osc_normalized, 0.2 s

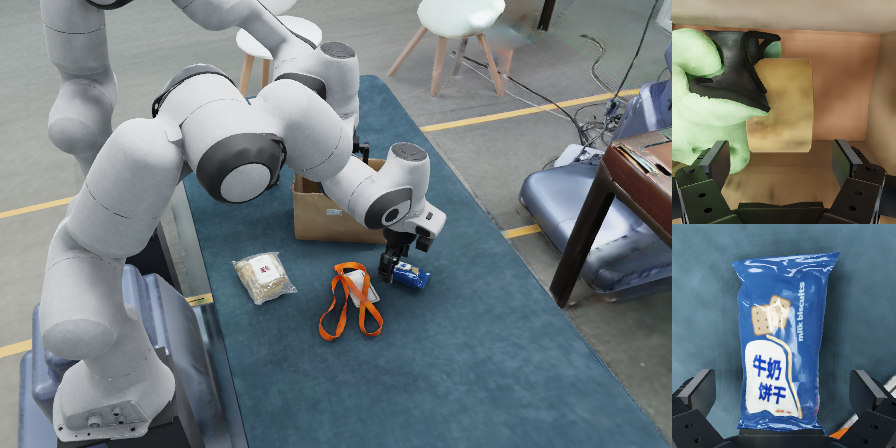R 585 -118 26, -1 0 -100, -71 -70 1, 85. L 520 103 132, 1 0 -100, -95 31 -1, 65. Camera 207 -906 1020, 20 68 -70, 96 -29 0

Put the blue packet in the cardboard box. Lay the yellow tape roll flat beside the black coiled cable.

[-0.002, -0.001, -0.029, 0.000, 0.000, 0.000, -0.99, 0.001, 0.002, -0.057, 0.000, 0.000, 0.000, -0.53]
